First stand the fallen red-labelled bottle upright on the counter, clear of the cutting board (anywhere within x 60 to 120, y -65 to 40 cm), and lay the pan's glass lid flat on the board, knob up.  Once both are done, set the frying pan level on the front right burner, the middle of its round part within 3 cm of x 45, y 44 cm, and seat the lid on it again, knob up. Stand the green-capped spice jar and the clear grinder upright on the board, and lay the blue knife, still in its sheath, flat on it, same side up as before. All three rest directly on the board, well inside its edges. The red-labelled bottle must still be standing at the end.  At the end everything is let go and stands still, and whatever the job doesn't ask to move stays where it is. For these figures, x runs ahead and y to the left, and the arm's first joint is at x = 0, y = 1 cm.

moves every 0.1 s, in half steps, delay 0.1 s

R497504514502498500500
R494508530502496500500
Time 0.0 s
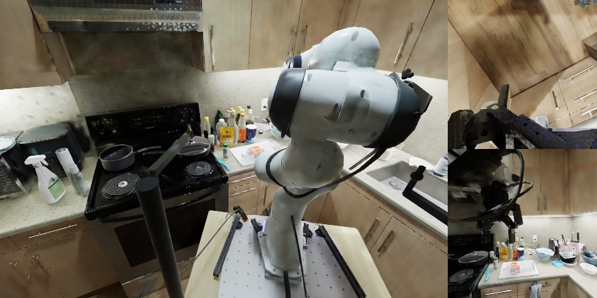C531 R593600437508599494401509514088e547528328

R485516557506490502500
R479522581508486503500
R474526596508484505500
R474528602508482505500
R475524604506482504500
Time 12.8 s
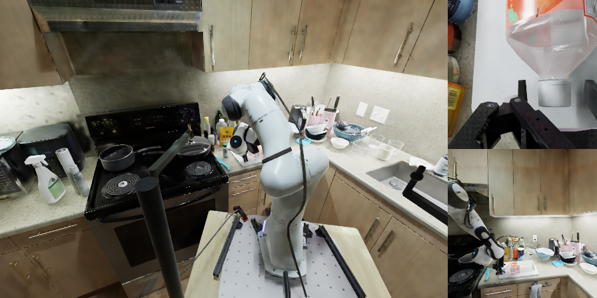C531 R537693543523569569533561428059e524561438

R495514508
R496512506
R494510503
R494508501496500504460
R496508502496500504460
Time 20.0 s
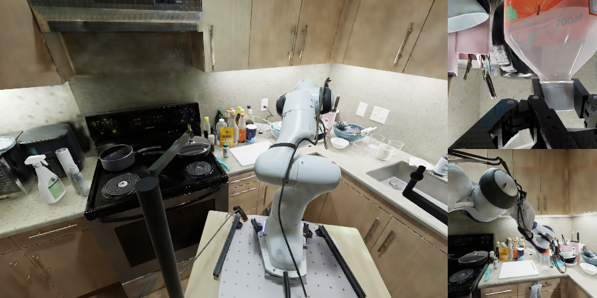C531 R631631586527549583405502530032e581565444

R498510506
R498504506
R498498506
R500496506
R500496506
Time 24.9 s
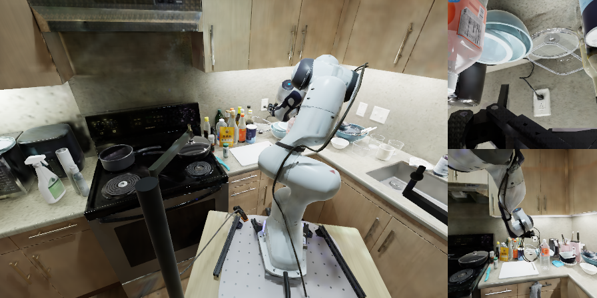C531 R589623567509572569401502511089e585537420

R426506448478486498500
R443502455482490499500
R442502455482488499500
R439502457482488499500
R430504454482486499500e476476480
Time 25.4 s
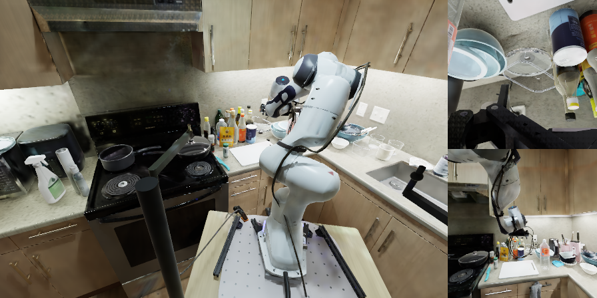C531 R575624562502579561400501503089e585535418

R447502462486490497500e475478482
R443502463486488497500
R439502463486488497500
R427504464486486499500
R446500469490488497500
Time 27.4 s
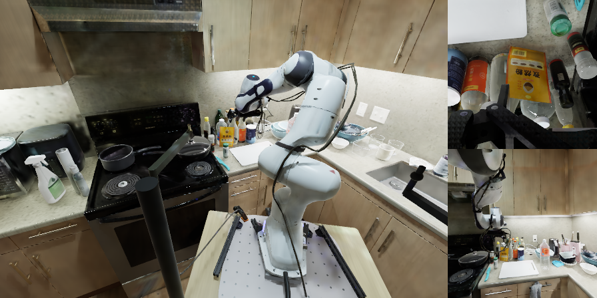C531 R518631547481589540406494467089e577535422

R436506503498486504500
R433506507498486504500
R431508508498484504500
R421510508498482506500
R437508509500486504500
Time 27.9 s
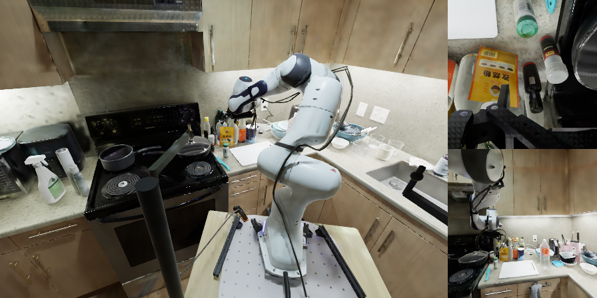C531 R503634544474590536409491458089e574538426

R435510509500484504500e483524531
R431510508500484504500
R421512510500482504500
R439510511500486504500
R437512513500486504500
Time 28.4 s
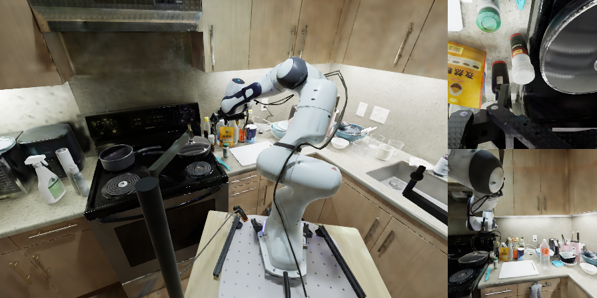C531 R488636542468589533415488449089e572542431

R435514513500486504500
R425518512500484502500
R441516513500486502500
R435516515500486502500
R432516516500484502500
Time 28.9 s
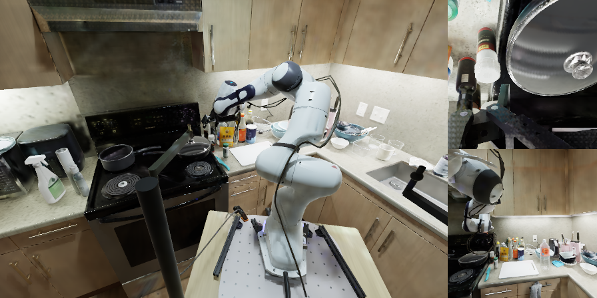C531 R474638540462588528420484442089e568546436

R428516516500484502500
R440516517500486502500
R448516518502488500500
R458514519502490500500e468528521
R466512521502492500500
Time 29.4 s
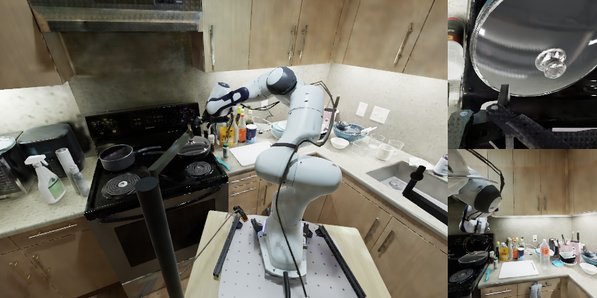C531 R461640539458587524426482435089e564552440

R470510520502492498500
R476508518500494500500
R482506519
R486506519500496500500
R488506519
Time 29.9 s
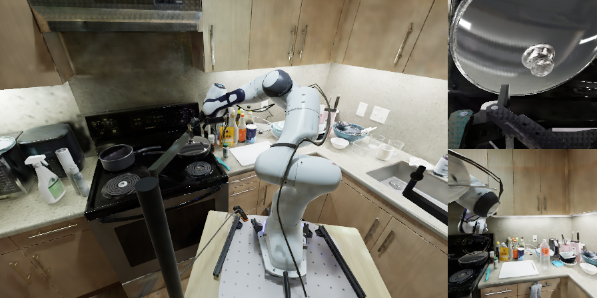C531 R455642539456587522429481432089e561555442

R489506517500496500500
R487506517
R491506515
R497504516
R503504518
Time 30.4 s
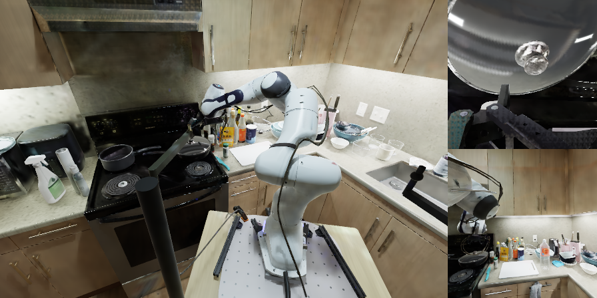C531 R452642538455587521430481431089e560556443

R506502519
R506502519
R507502517
R505502514
R503502510
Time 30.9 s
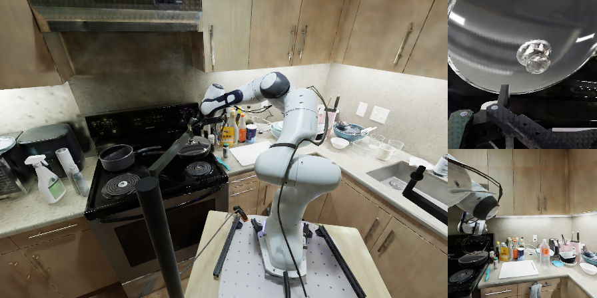C531 R453642540455587521430481431089e559557443

R500502504
hold
hold
hold
hold
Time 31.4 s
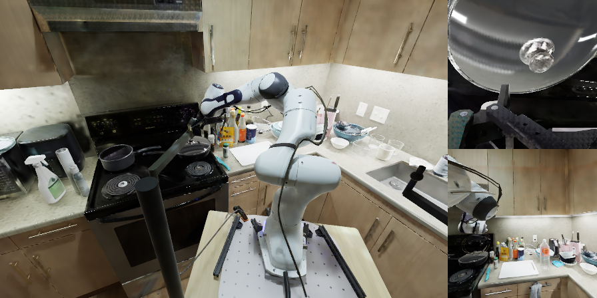C531 R452643541456587521430481431089e558557444

hold
R494516503506494497488
R487532507511488493488
R473556514519480490490
R462570519525476486500
R464556519523482492500
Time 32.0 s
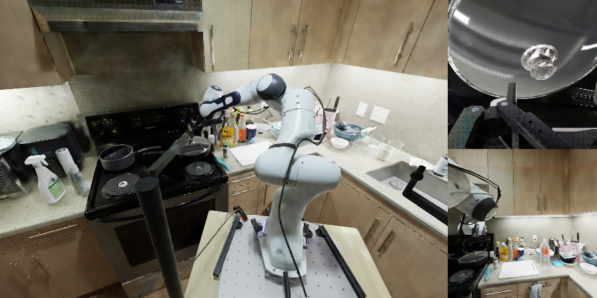C531 R451649541459588522435489425077e555559445

R464552521521484494500
R470544524518488496500
R480532524516490497500
R480528524514494499500
R480526522510496501500
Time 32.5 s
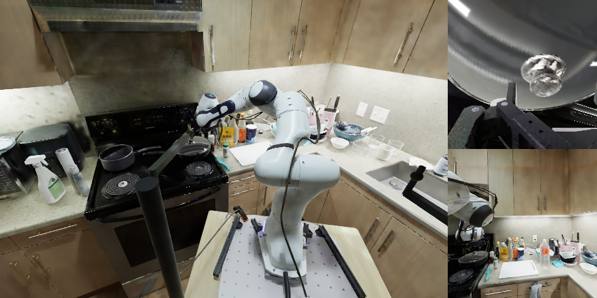C531 R446658543461589526441498419077e549565447

R482524521510498503500
R485518517508498503500
R485516515508498503500
R485516515506498502500
R485516515506500502500
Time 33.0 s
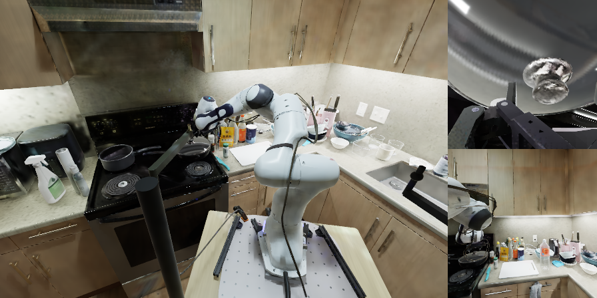C531 R444661544462588527442499419077e547568448

R485518515506500504500
R485518515506500502500
R489514513506500502500
R491508511506500502500
R493504509506498502500
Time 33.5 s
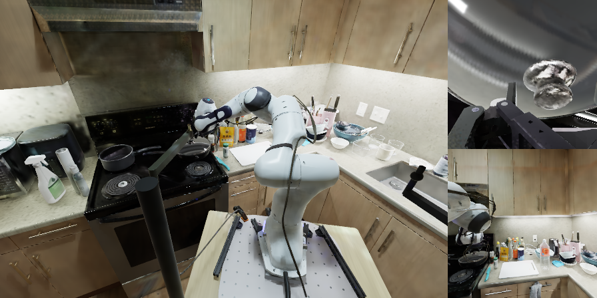C531 R443664545462588527441499419077e545571449

R493500507506498502500
R495500508506500502460
R494500505504500502460
R496502502502500502460
R498502502502502502460
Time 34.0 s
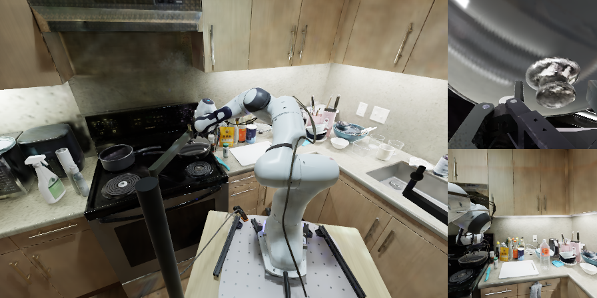C531 R443664546461588528442501418054e545572449

R498500500500502502460
R500498500500502502460
R500498500500502502460
R500498500500502502460
hold
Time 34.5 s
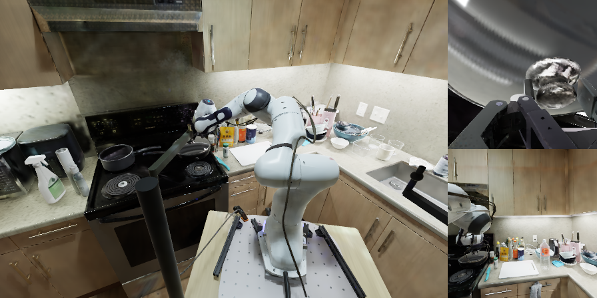C531 R442664546460587529442501418047e545572449

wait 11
R500500496
R500500496
R500500496
R500500496
R500500496
R499474494
R497450494
R501418492
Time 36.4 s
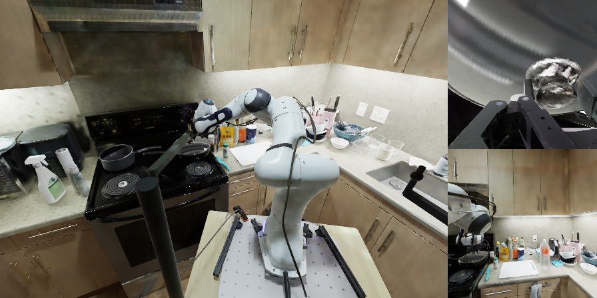C531 R442664546459587529442500419047e546571449

R504388494
R536390497500504494490
R568404500501506492490
R584428499501506492490
R598454498501508492490
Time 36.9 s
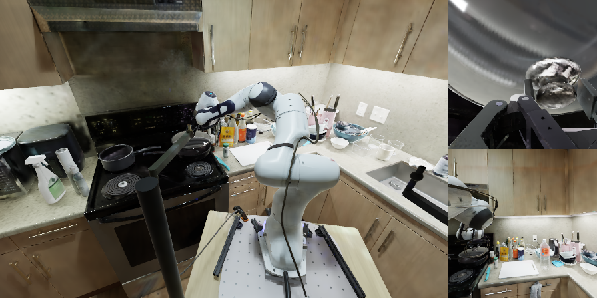C531 R447650547459586530439498420047e551565447

R605470497501508492490
R605476497500508494490
R575474496502506496490
R572468498504506498490e527444468
R572464500506508499490e523444466
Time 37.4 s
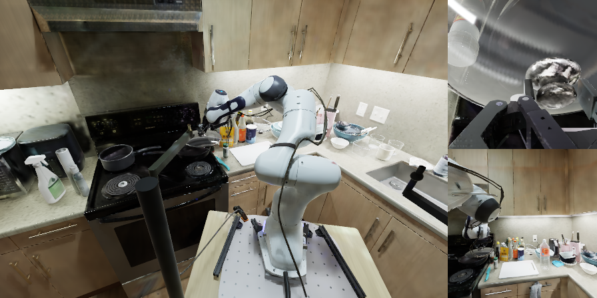C531 R465651548462588530435498424047e561559444

R584464503506508499490
R572464506506504495490
R581466511506504495490
R583464511508504495490
R589464511508504497490
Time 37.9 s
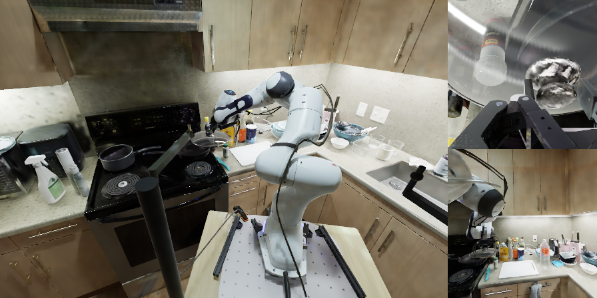C531 R478651548464588532430497429047e568555441

R570464508508502497490
R574464508508502497490
R574462508508504497490
R584462509506504497490
R565462509506502497490
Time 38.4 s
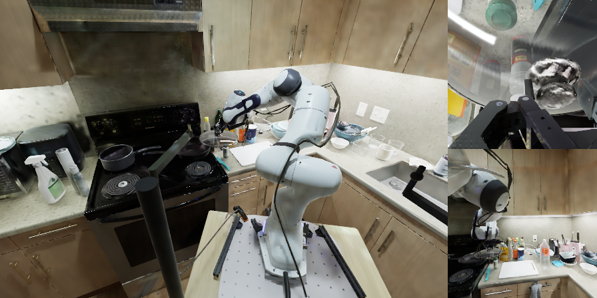C531 R494651549466588534426497433047e574552438

R571462512508502497490e513462469
R575462512508502497490e511462467
R583462513508504495490
R569462512508502495490
R575466514509502493490
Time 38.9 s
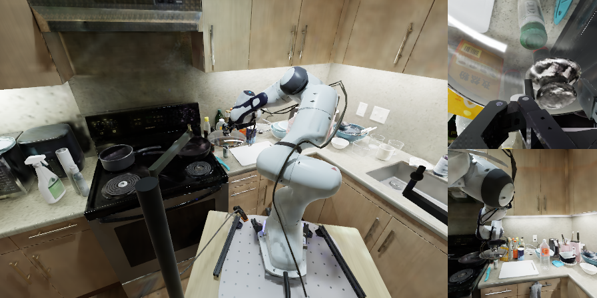C531 R508651550467588535423496437047e580550435

R579468517508502495490
R589470519508504495490
R571470518508502495490
R573474520508502495490
R572478522508502495490
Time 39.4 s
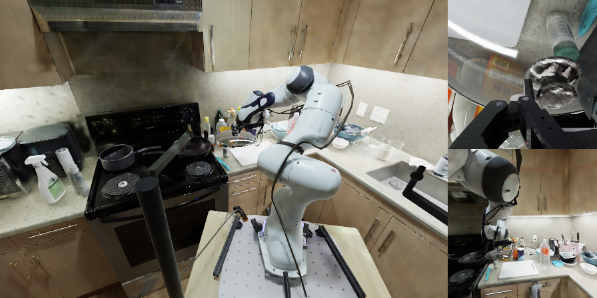C531 R523652551470588537419497441047e585549432

R580482525508504497490
R564480523508502497490
R568490528508502497490
R569500534508502497490
R575508538508504497490
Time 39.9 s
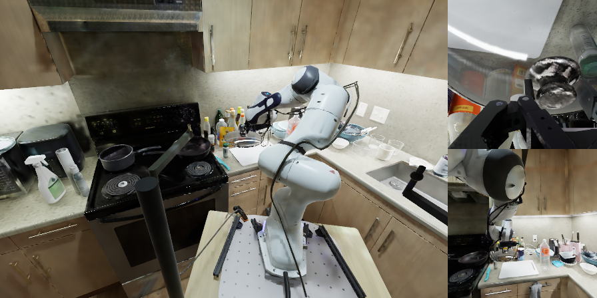C531 R536654552472588538417498445047e589549430

R559504537508502499490
R558510545508502499490
R560516553510502499490
R565524562510502497490
R551516558510500497490
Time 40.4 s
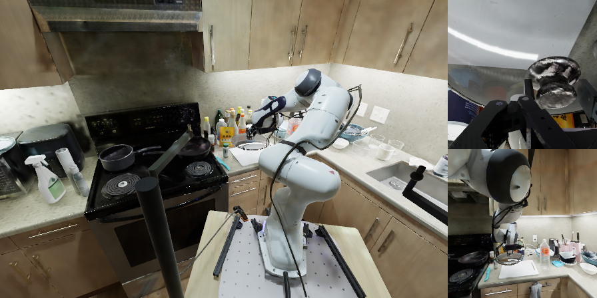C531 R548661554474588539414497449047e593552431

R551524560510500497490
R551530564510500497490
R557540569510500497490
R545530564508498495490
R545536566508500495490e491552535
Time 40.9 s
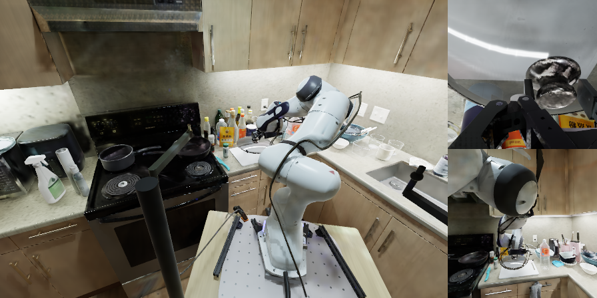C531 R559670557475588540412496453047e596560434

R545542566508500495490
R543540566511500493490
R535544563510498495490
R527548560510498495490
R518532554508496495490
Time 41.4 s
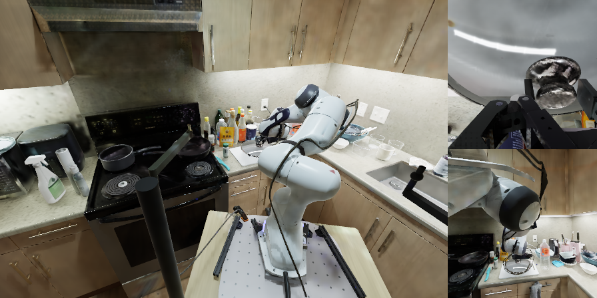C531 R566681561476588541410497456047e597568437

R508530549508496495490
R502524546508494495490
R502522544509494493490
R503516542509494493490
R503512540509494493490
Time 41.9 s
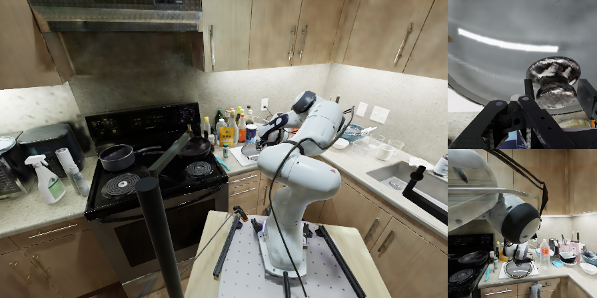C531 R566689563476588541410496456047e597575440

R503508538509494493490
R505506539509494493490
R505506537509494493490
R505506537509494493490
R503512532507494493490
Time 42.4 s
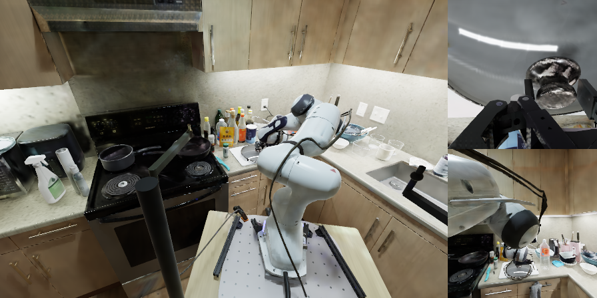C531 R566692565476587542410496456047e596578441

R504512530507494493490
R502510526505494492490
R502508524505494492490
R502508522505496492490
R502508520505496492490
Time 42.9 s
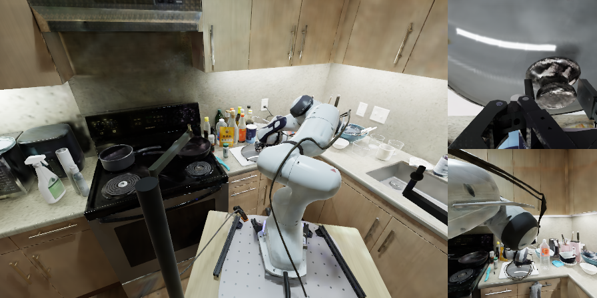C531 R566693566476587543410497456047e595579442

R502506520505496492490
R503504518502496494490
R503502514
R503500510
R504498504
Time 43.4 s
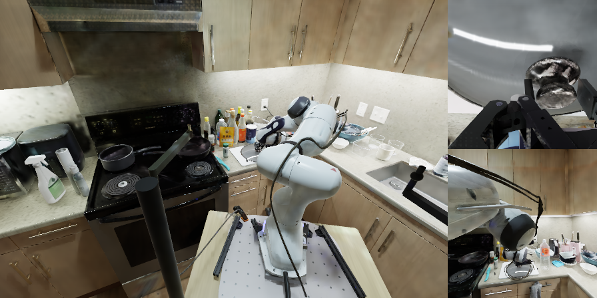C531 R565694568478587544411500455047e594581443

R504498500
R504498498
R504500496
R502500496
R502500496
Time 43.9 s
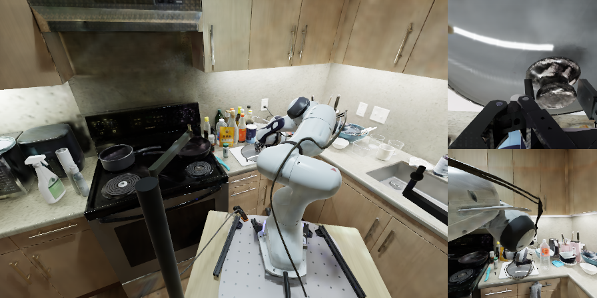C531 R566693569478587544411501454047e594581443

R500500496
R500500496
R500500496
R500498496
R500498496
R500498496500500500530
R500498496500500500530
R500498496500500500530
R498500496500500500522
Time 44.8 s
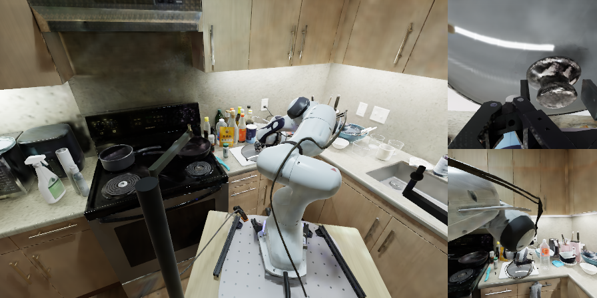C531 R566693569478587544411501454064e594581443

R499502494498500500512
R497504494
R497504494
R497504494
R497504494
R497502494
R498502496
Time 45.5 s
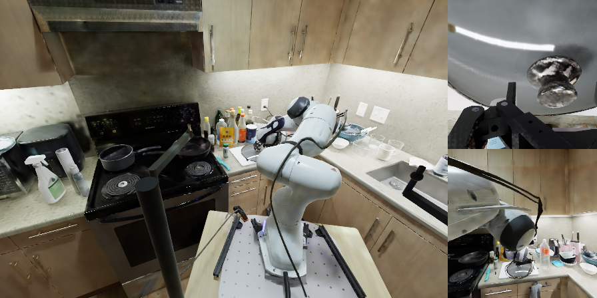C531 R566693569478587544411501454077e594581443

hold
hold
R507476487
R512452475
R491420457496506504480
R469394443491512507480
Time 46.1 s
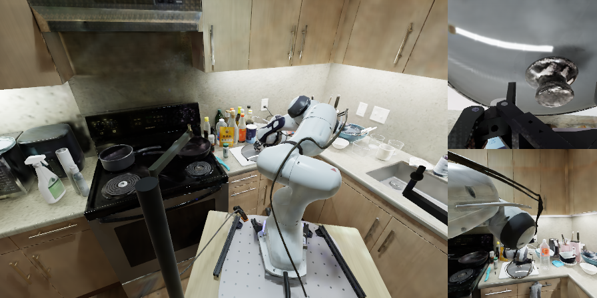C531 R567690567478587544411501454074e594576442

R439398443487516511482
R420414445483516511493
R412430451481516510500
R431454464485514507500
R430458470485516507500
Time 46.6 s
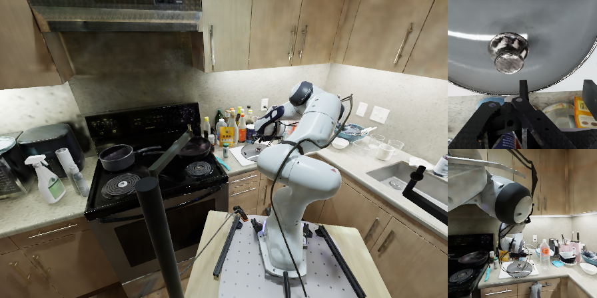C531 R555676559477590538408492461057e591562438

R428458474485518509500
R420454473483518509500
R433458480487514507500
R429456480487516507500
R427456480487518509500
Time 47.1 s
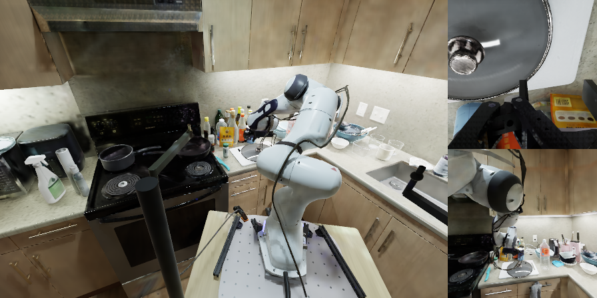C531 R542670555476592532406485470057e584555437

R418456477485518511500
R431462482487514509500
R425462482487516509500e462472493
R421464479487518509500e460474495
R412464477485520509500
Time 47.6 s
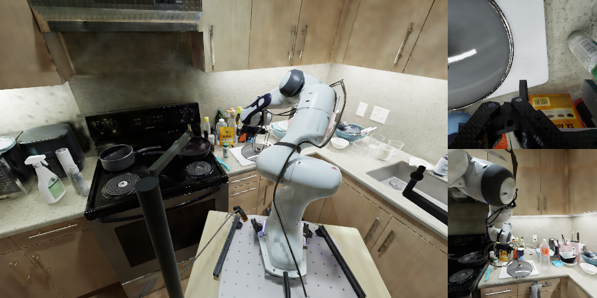C531 R529664550473593526404478481057e578550436

R429470482487516507500
R427470482487516507500
R425474482485518509500
R415474481483520509500
R427478486487516509500
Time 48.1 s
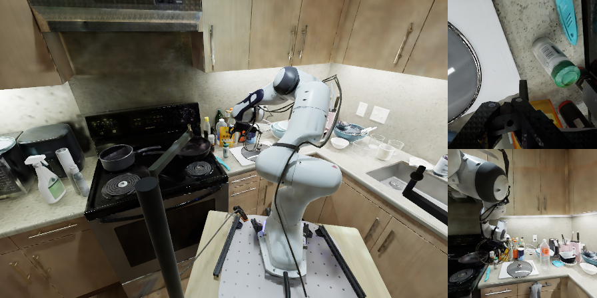C531 R515661545471594519404472493057e572547436

R419478487487516509500
R415478489487518511500
R407480486485520511500
R420480493487516509500
R424480496487514509500
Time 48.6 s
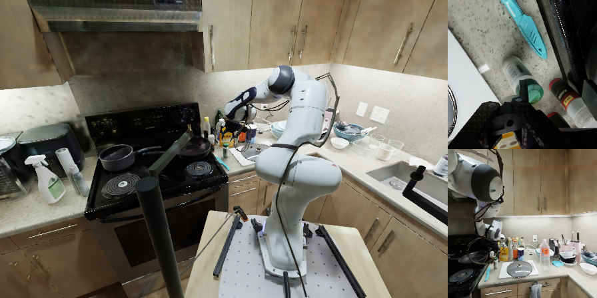C531 R501660540469594513405468504057e567546436

R430480500489514509500
R436482503489514509500
R439484505491514509500
R445484506491512509500
R459486511493508507500
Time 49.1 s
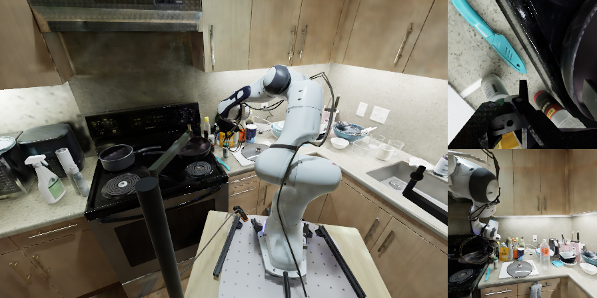C531 R491658537466594510407465513057e563546436

R463488513496508506500
R467488515496506506500e485512509
R465490513495506508500
R465490513496506506500
R469492513496506506500
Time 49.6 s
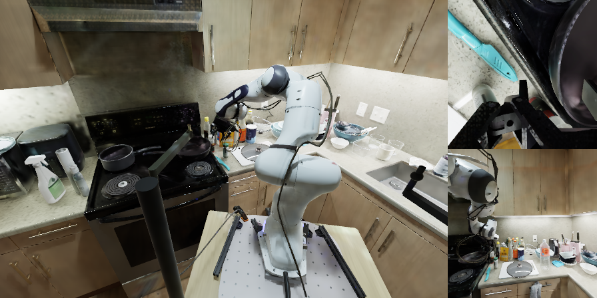C531 R486657535464593508408464517057e561546436

R471494516496506504500
R476494518498506504500
R482494521500506504500
R486496521
R488496521
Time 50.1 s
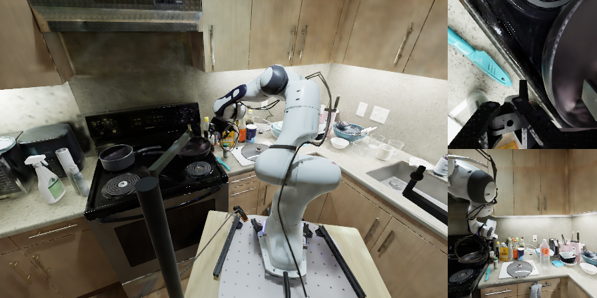C531 R484657534464593507409463519057e560546437

R488496521
R486496521
R486496519
R489500515
R491504509
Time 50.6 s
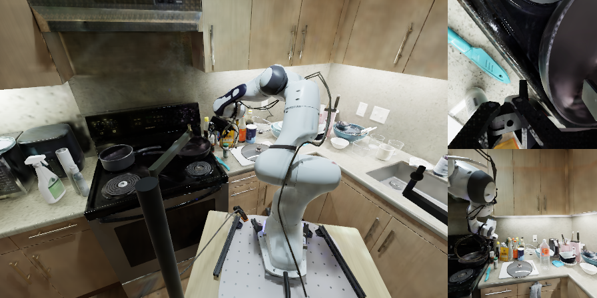C531 R483656536463593508409463520057e560547437

R496506506
R500506502
hold
hold
R502496498
